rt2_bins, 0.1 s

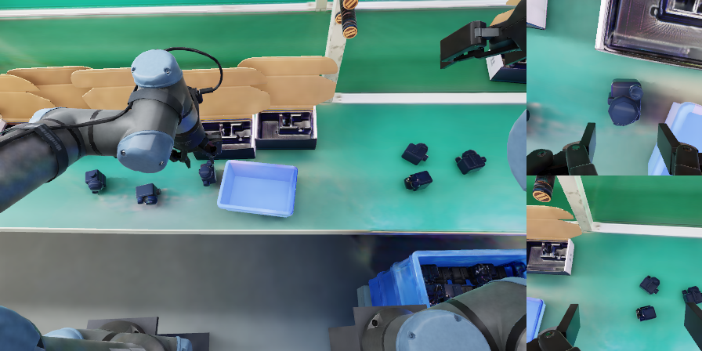R 381 -365 431, 49 0 -87, -1 -100 -1, 87. L 430 119 107, 1 0 -100, 12 -99 0, 55. Camera 39 -61 772, 45 3 -89, -4 -100 -6

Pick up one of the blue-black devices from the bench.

0 128 128 128 128 128 128 0 128 128 125 128 128 128 97
